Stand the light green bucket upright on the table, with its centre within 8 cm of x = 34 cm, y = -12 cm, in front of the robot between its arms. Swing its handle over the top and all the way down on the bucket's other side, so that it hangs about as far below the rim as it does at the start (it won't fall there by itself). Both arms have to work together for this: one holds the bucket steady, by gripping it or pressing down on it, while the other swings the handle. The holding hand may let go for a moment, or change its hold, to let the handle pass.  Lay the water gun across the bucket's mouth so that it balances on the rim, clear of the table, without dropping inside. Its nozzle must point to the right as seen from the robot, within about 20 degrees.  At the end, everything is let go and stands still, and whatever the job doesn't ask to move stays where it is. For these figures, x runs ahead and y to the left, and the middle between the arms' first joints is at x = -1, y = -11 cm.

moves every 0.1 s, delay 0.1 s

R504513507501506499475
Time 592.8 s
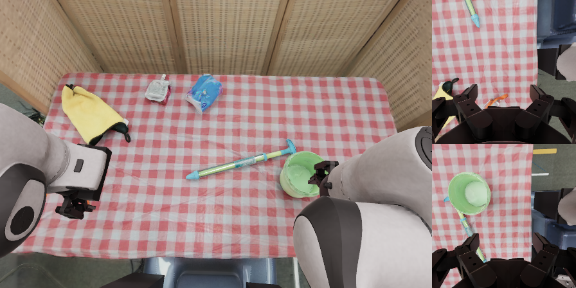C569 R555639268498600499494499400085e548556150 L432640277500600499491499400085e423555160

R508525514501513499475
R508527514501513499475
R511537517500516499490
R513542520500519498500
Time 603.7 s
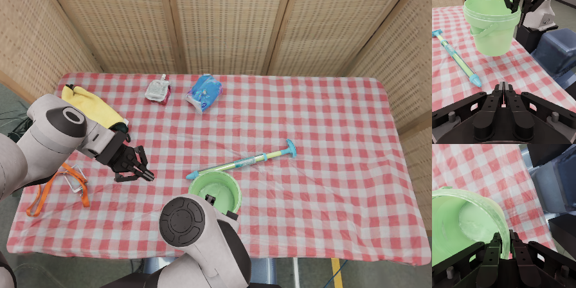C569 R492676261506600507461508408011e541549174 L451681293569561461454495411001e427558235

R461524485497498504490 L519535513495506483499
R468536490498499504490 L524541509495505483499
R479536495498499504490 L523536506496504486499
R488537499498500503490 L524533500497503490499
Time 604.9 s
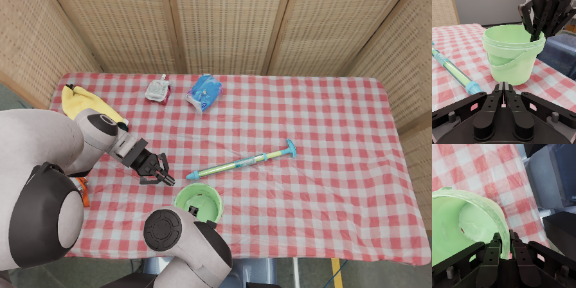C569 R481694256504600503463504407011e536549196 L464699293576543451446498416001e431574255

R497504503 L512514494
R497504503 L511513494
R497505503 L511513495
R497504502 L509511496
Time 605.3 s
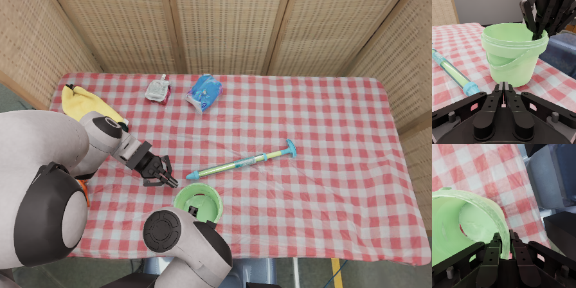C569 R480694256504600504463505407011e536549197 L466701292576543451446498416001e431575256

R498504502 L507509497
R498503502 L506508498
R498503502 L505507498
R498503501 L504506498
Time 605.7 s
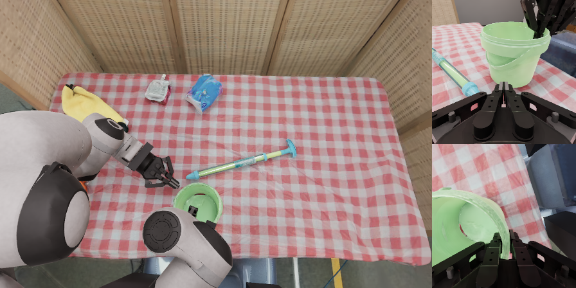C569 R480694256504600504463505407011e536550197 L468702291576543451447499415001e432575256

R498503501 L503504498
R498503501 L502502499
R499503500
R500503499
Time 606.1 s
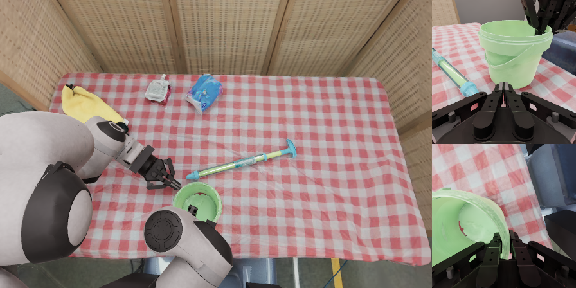C569 R480695257503600504462505407010e536550198 L468704290577542452447499415001e432576257

R500502499
R500502499
R501502498
R501502498
R501502498
R501502498
R501502499
R501502499
R501501499 L505499496
R501501498 L511500492
R501501498 L516499488
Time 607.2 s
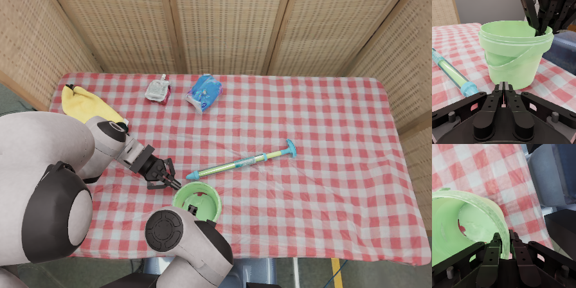C569 R480695257502600505463505407010e536550198 L469704290577542452447499415001e432576257

R501501498 L518498485
R501501499 L513493487
R501501499 L507487491
R501501499 L502482497
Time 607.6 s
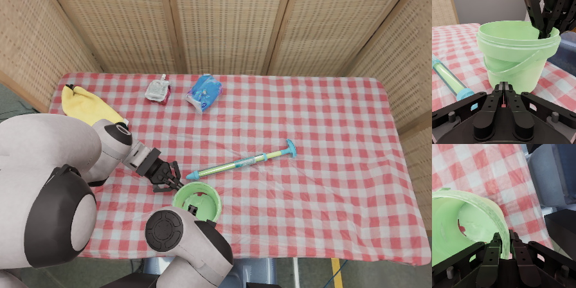C569 R480695257502600504463505407010e536550198 L473704288577542452447499415001e434576256

L501479499
L502479503
L502480506
L502485503
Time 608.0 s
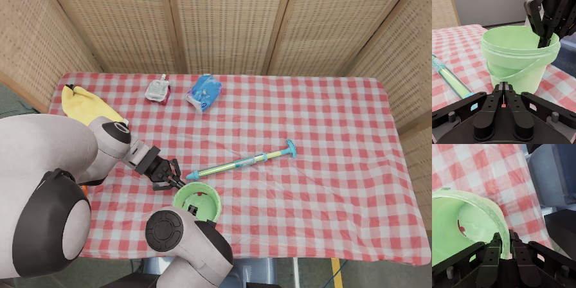C569 R480695257502600504463505407010e536550198 L474701290577543453447502415001e434573254

L501488501497500500499
L501492499497500500499
L500493498496500500499
L500493498496500500499
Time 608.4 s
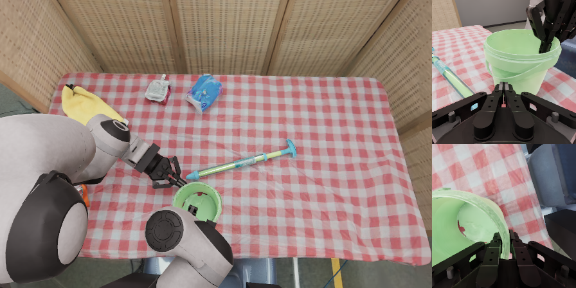C569 R480695257502600504463505407010e536550198 L474699291577544453447503415001e433572253

L500493498496500500499
L500494499
L499496500
L498498500
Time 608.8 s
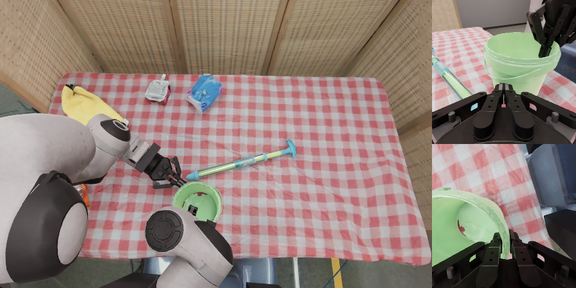C569 R480695257502600504463505407010e536550198 L475698290577542453447501415001e433572253

L497499500
L497500499
L497500499
L498501499
L498501498
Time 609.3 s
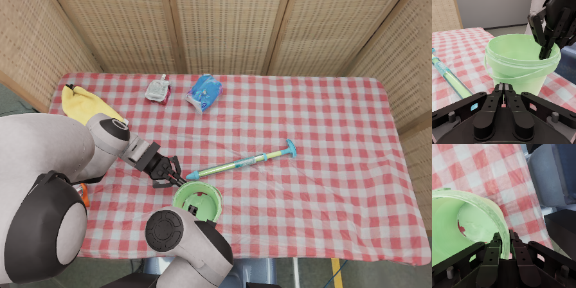C569 R480695257502600504463505407010e536550198 L475697290578542453448500415001e433572253

L499501498
hold
hold
hold
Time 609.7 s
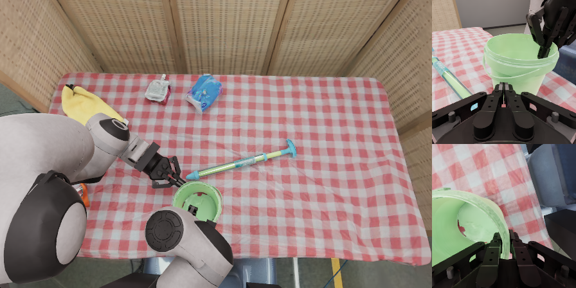C569 R480695257502600504463505407010e536550198 L474697290577542452447500415001e433572253

hold
L501498503
L501497505
L501495507
L501494508
L501490506
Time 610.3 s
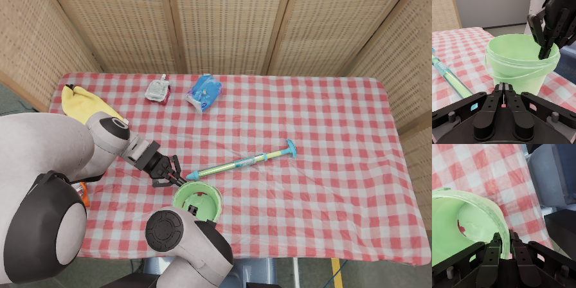C569 R480695257502600504463505407010e536550198 L474697291577542452447500415001e433572253

L501487504
L501484502
L501482501
L501480500
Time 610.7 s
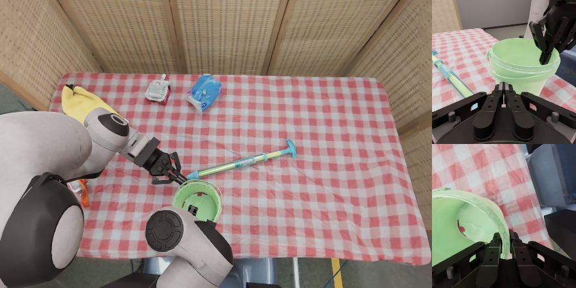C569 R480695257502600504463505407010e536550198 L475693293577542452447500415001e433571252

L502479498
L502478493
L503477487
L503476481500498500499
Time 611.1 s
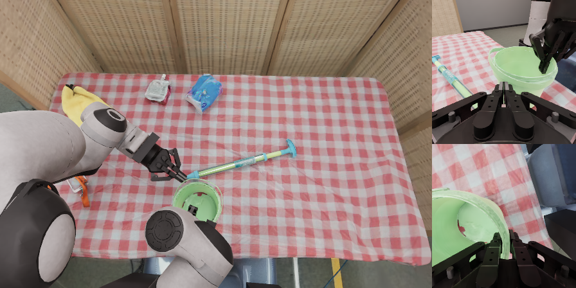C569 R480695257502600504463505407010e536550198 L475688294577542452447500415001e432568249

L504476477500497500499
L502477473500493500499
L501478472500490501499
L501485478501490501499
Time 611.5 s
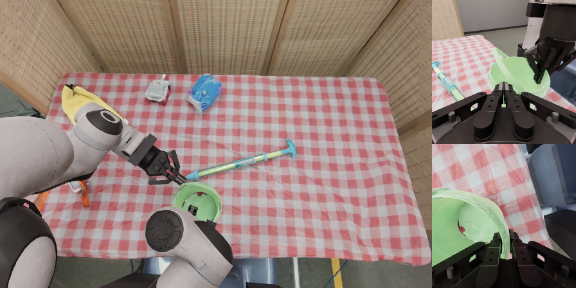C569 R480695257502600504463505407010e536550198 L476681289578542452448499415001e431563242

L501491486501492500499
R501501499500499500525 L502496494501493499499
R501501499500499500525 L503500499501494499499
R501501499500499500525 L503503502501494499499
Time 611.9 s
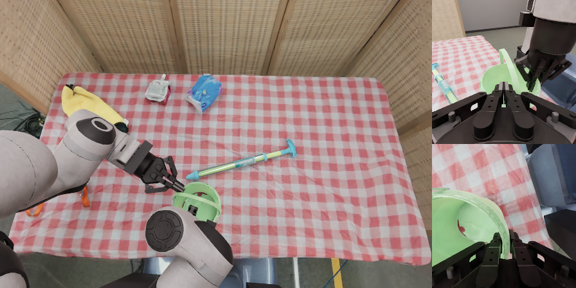C569 R480695257502600504463505407010e536550198 L475677284578543455451499413001e429558236

R499499501501499500516 L504503503501495499499
R497494506 L503502502501496499499
R497491508503500501500 L503501501
R499491508503500500500 L502500500
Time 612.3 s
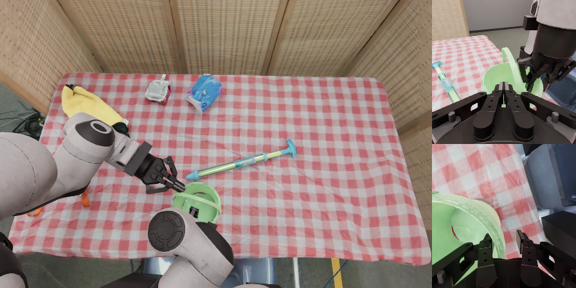C569 R480697255502600502463503407035e536550200 L475678284580542458454499411001e429558235

R500491507 L502499500
R501492505 L502499500
R503494504
R504496502
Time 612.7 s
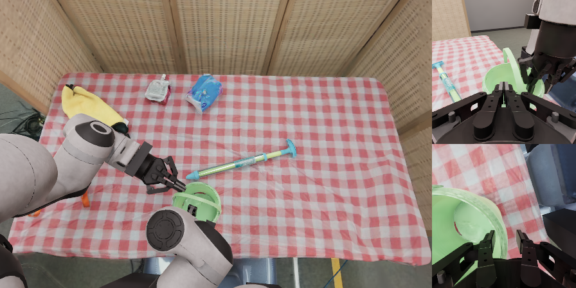C569 R479696257501600504463504407035e536550200 L476678284581542459455499411001e429558235

R504498500
R504500498506500496520 L499500502500496500499
R504501496511500494520 L498499505500491500499
R502501494515502493520 L498498505500485500499
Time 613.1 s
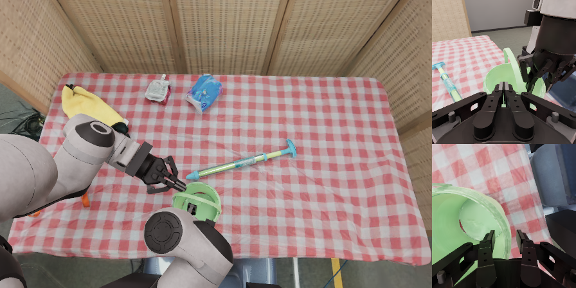C569 R479695258503600508465508407041e536550199 L476678285582542461456500410001e429558234

R499501491517502494508 L498497503499481500499
R498486489512502497500 L499496499499481500499
R498471487507502500500 L499495497499482500499
R500457489504502501500 L499494496499483500499
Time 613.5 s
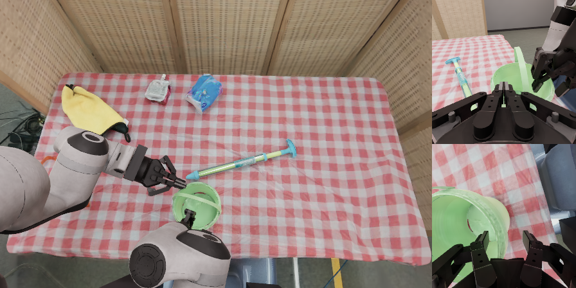C569 R480695257510597521466523409055e536550197 L476678287587542474471501404001e428556231

R501462491504501500500 L499495497499488500499
R501458488504501500500 L499495498499489500499
R502458485 L499495500499488500499
R501456483 L499496501499486500499
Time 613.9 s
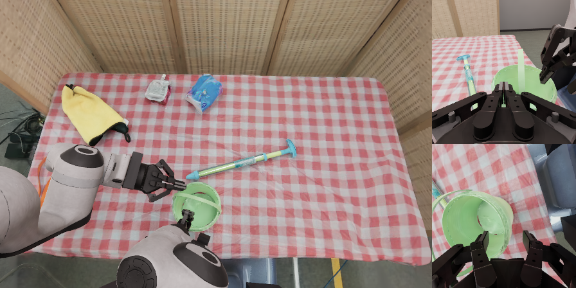C569 R479684256511596525466527410055e538549181 L476678286590543487485501401001e427553225

R500467485 L500496500498490500499
R501465490497501503500 L500496499499494500499
R501464493494501504500 L501496500
R502462495492500504500 L501496502
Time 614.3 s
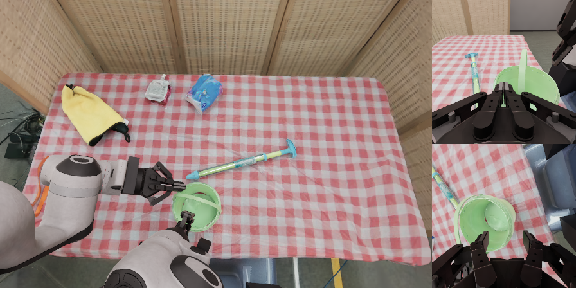C569 R481671255512596526465529411055e544550167 L476678285590543497496501400001e426552221

R503470509489500506500 L502497502
R504481520486500507500 L502497502
R506492529483500508500 L501498502
R507501535481501509500 L501498502
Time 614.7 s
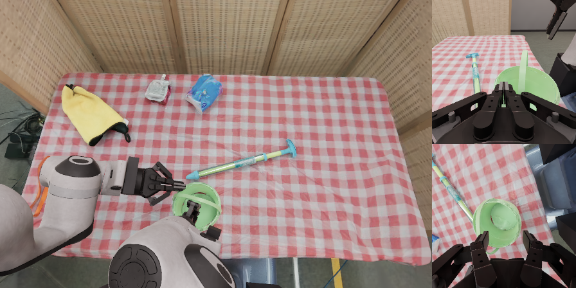C569 R486661259509597520465522409055e549551164 L476677286590543498497501400001e426551220

R505507539479501509500 L501499501
R502511542479501509500
R495513531483501507500
R493513532483501507500
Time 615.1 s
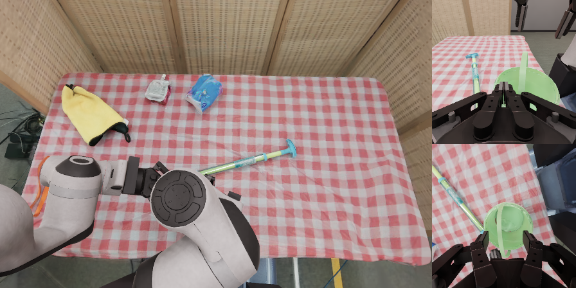C569 R493658271504600507464508407055e548549173 L476677286590543497497501400001e426551220

R494512533482501508500 L499500502
R497510538480500509500
R495509531484501508500
R495517534484501508500
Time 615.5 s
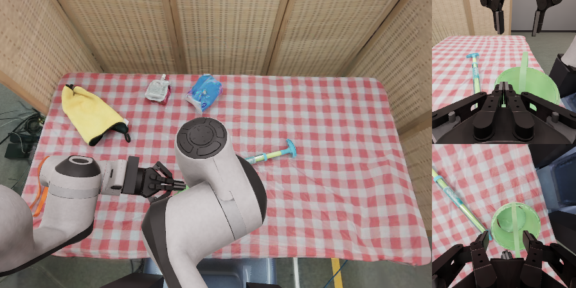C569 R496659280499600494464494407055e546548186 L476677286590543498497500400001e426551220

R494525534484501508500
R493529533483500508500
R489539524486501507500
R484549515490501506500
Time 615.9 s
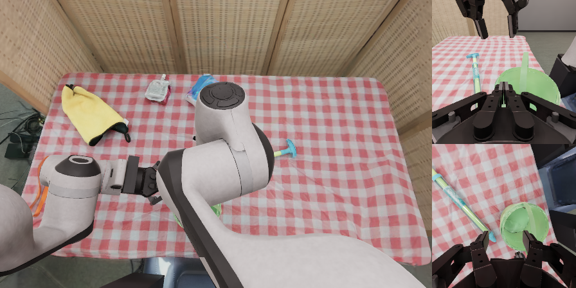C569 R500663289496598483464483408055e544549199 L476677286590543498497500400001e426551220

R479556504492501505500
R476559498495501505500
R476557496497501505500
R477552494498501505500
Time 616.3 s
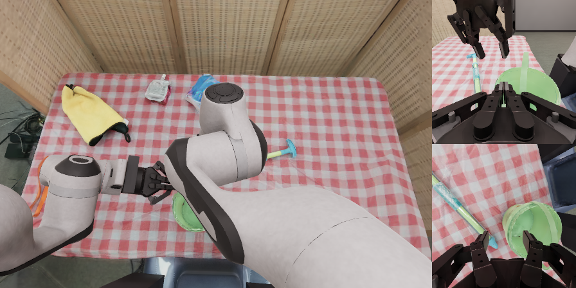C569 R499675291495597477464477410055e541552211 L476677286590543498497501400001e426551220

R479545493498501504500
R481533494498501504500
R482528495500501504500
R482525495502502503500
